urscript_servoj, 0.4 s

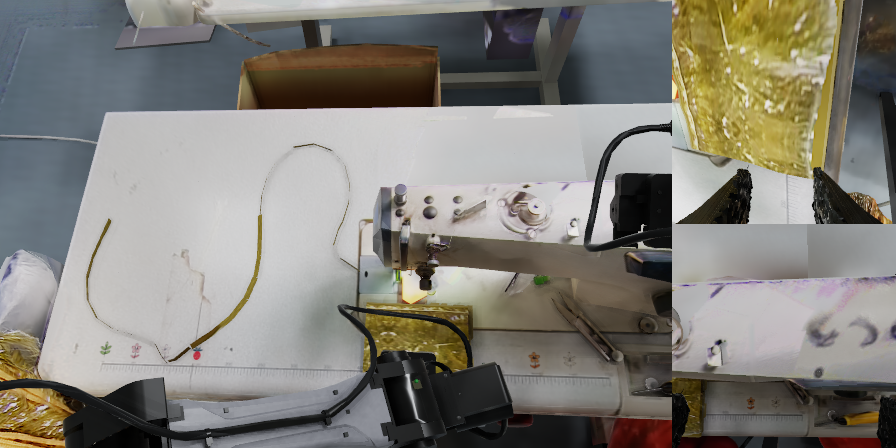R joints -14 77 99 -85 -6 -11, 272 -278 314, 45 -1 -89, -3 -100 -1, 94. L joints -73 89 58 -54 -20 18, 135 -18 85, 35 2 -94, -94 2 -35, 32. Camera 0 -6 864, 42 10 -90, 5 -99 -9
servoj([-0.2388, 1.3515, 1.7299, -1.4860, -0.0962, -0.1931]) # right
rq_move(0) # right
servoj([-1.2815, 1.5537, 1.0168, -0.9465, -0.3475, 0.3151]) # left
rq_move(169) # left

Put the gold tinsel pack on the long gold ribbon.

servoj([-1.2919, 1.5609, 1.0368, -0.9373, -0.3688, 0.3155]) # left
rq_move(168) # left
